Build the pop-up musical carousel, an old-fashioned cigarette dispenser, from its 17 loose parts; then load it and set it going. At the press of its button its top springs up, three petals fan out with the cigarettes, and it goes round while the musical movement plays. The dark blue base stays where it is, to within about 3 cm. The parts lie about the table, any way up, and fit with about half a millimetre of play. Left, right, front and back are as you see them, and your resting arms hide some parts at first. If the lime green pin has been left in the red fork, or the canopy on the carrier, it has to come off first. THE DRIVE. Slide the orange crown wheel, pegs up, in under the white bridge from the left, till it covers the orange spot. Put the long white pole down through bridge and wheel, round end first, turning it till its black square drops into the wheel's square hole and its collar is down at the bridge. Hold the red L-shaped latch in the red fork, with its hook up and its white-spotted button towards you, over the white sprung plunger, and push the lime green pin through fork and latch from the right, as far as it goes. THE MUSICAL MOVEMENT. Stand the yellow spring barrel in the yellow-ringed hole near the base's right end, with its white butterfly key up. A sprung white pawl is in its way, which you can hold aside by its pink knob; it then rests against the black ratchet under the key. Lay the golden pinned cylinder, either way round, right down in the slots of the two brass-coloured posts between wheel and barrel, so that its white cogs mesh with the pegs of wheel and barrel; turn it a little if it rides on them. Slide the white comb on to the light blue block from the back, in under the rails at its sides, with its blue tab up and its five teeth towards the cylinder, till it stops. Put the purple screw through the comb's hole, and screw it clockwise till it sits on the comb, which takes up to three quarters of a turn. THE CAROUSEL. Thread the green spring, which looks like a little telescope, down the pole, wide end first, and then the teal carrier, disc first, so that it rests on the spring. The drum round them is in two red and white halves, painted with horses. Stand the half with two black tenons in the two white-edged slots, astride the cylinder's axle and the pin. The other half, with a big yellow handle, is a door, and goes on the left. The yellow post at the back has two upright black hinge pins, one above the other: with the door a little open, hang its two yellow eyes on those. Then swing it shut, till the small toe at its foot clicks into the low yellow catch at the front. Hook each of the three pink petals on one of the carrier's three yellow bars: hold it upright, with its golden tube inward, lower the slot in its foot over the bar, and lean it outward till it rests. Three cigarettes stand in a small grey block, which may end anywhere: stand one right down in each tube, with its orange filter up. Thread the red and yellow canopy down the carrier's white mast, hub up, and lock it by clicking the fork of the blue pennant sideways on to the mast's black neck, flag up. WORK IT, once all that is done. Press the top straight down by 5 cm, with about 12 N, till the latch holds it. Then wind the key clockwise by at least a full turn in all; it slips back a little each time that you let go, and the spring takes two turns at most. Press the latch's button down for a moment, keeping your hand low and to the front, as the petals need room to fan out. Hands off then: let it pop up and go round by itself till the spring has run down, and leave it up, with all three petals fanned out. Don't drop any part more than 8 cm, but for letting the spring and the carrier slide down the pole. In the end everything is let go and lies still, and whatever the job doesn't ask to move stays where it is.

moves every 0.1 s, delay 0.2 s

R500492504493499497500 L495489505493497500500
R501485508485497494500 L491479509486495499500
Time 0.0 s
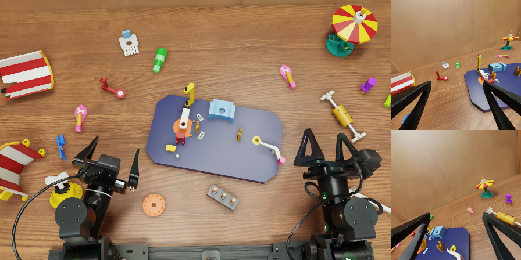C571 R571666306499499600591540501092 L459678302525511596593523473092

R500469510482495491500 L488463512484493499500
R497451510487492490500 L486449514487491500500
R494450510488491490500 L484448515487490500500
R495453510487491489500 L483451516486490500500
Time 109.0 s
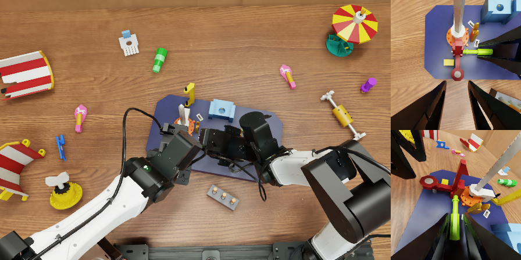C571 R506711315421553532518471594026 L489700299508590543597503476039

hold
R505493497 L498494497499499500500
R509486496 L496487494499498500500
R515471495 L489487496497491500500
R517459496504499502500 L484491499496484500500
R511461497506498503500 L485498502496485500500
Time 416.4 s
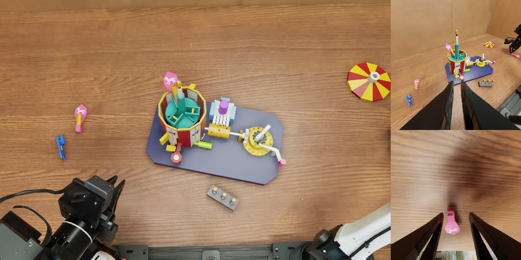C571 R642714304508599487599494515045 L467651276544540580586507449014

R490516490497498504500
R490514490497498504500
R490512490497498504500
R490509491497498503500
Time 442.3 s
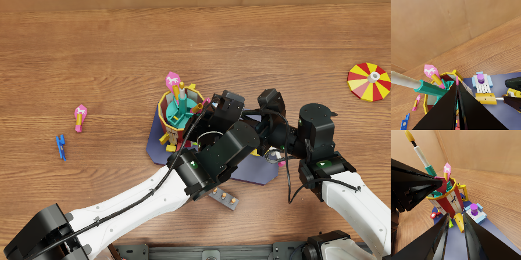C571 R526678319424536553563524574025 L510671323493542591585549484002

L502498500500501503498
L502498500
L502498500
L502498500
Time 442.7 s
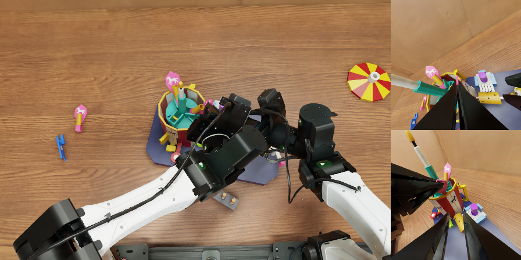C571 R526678319424536553563524574025 L510671323491540591582555484002

L502498500
L502498501
L502498501
L501498500
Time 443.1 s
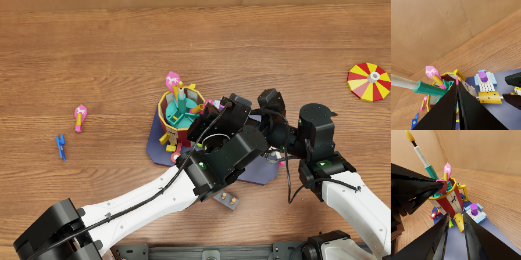C571 R526678319424536553563524574025 L510671323491541591582556484002

hold
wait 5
L501499500500500499514
L501499500500500499512
L501498501501500499508
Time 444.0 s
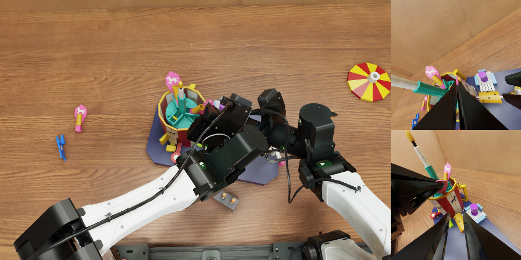C571 R526678319424536553563524574025 L510671323491541591581556483005

L500496501
L499496501
L499496501
L499494495
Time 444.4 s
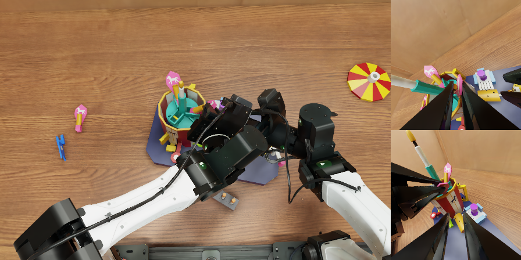C571 R526678319424536553563524574025 L511672322492542590581556481014

L499491488
L500489483
L500483481502499498500
L500477482504498496500
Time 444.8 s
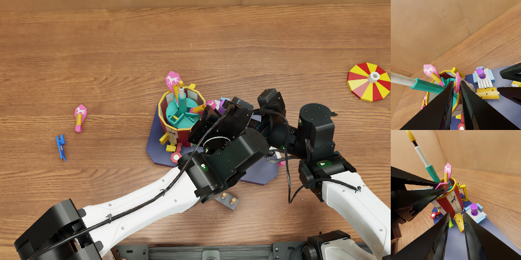C571 R526678319424536553563524574025 L511673319491544590579558479014

L500474483505497494500
L497471484504496493500
L492470485503496493500
L480467492501494490500
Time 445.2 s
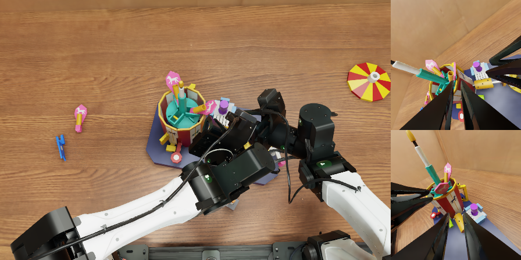C571 R526678319424536553563524574025 L511671313491545589577560478014

L470466498498493488500
L473471502498494489500
L470480506496494488500
L466489506493495490500
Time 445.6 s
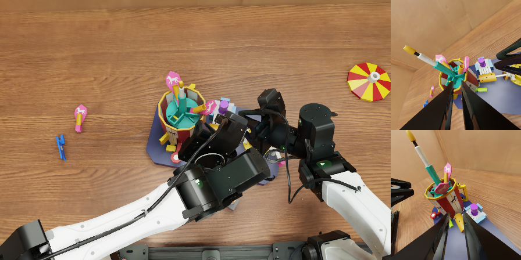C571 R526678319424536553563524574025 L503664310489548587581555481014

L459493506491495490500
L471496503493497492500
L472504501492499494505
L468513501489499495505
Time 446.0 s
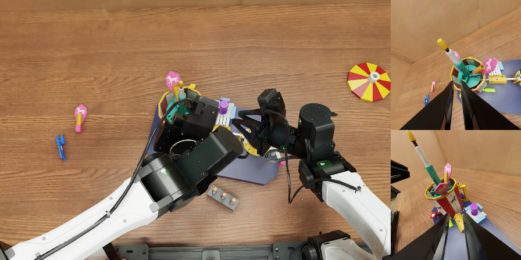C571 R526678319424536553563524574025 L492659313487554583588545485014

L458516501487498495500
L471513499490500497500
L474516498490501497507
L470520498489501496507
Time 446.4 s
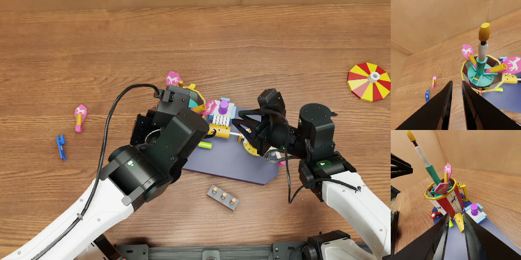C571 R526678319424536553563524574025 L481661315486562578592538486018

L461522499487499495500
L474516498490501496500
L477517498490502495508
L473521497489502495508
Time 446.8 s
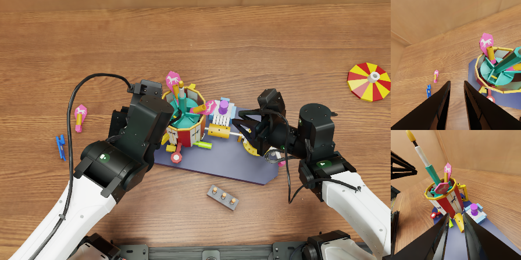C571 R526678319424536553563524574025 L469665317486569571594532488024

L465524498488500494500
L478518497491502495500
L480519497491503495507
L476522498490503494507
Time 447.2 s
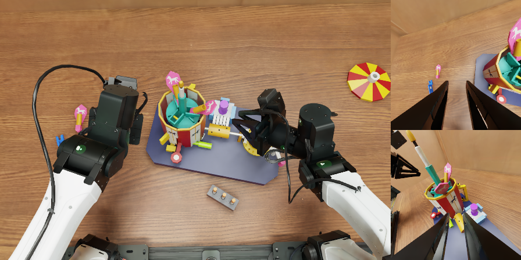C571 R526678319424536553563524574025 L458669318486576563596526490032

L467527500488501494500
L480524499490502495500
L482524499491503494508
L478524500491502493508
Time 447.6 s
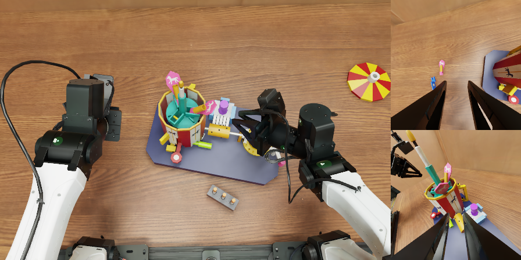C571 R526678319424536553563524574025 L447674320487582556597521492038

L470528501490500493500
L482521502493502494500
L483519503495503494500
L480521505495502494500
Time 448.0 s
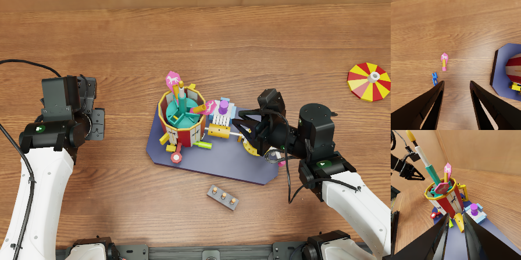C571 R526678319424536553563524574025 L438682320490588546599515493045

L473527505493500494500
L483519505495502495500
L484517507497502495500
L481518510499501495500
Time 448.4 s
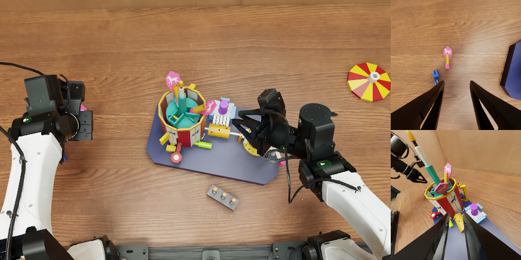C571 R526678319424536553563524574025 L430692319493593537599509495045

L477523510498500495500
L484519506498501496500
L491515509500502497500
L494512511502502498500
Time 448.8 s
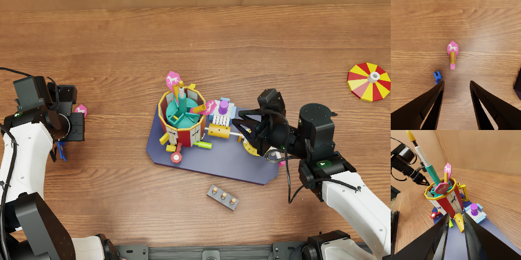C571 R526678319424536553563524574025 L424700321496595532600505496045

L495514510
L496514507500501497500
L497513504
L498511503
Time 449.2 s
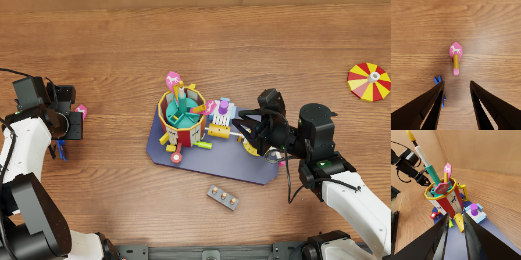C571 R526678319424536553563524574025 L422704324497594533600505496045

L498508504
L499508503
L499510502
L499510501499500497500
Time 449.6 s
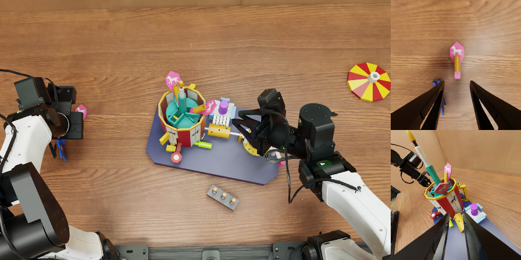C571 R526678319424536553563524574025 L421707325497594533600505496045

L500508499
L500505499
L500502500
hold
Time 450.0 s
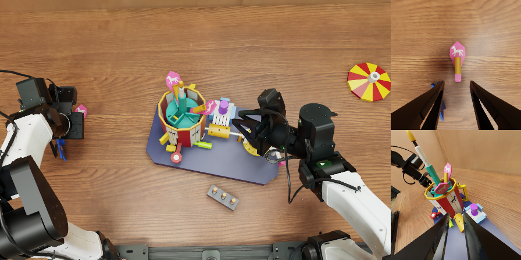C571 R526678319424536553563524574025 L421709325497595532600504496045

hold
hold
hold
hold
